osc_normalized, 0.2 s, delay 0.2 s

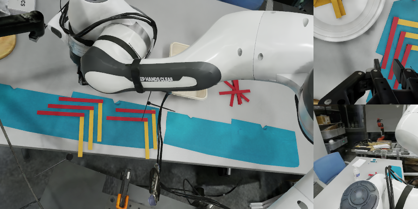R 427 336 127, 1 -1 -100, -87 -50 0, 27. Camera 53 246 865, 45 -17 -88, 27 -91 31

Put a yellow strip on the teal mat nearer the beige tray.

[0.177, -0.039, 0.001, 0.003, -0.003, 0.066, 0.41]
